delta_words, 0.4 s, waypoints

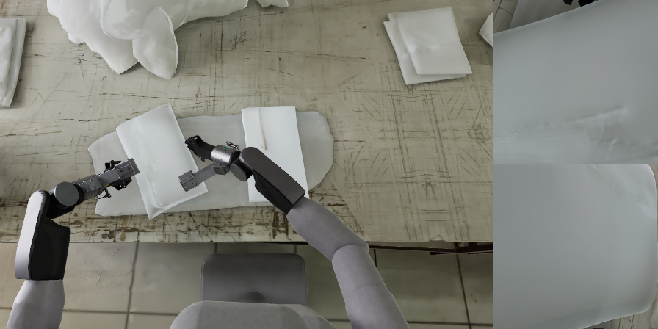R -203 922 377, -72 52 46, -25 -81 53, 12. L -391 917 290, 25 81 53, 40 41 -82, 26. Camera 974, -2 95 32, 100 2 0

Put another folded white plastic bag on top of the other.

R left 9 up 52 near 6 ccw 1 tipleft 1 open 1 L right 8 up 49 away 2 tipaway 1 cw 1 tipright 1 open 1
